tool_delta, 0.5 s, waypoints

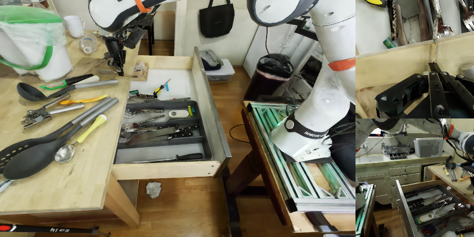R -232 402 612, -3 100 1, -16 1 -99, 3. Camera 419, 4 75 66, 100 -5 0

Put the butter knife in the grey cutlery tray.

R509506424500500500497
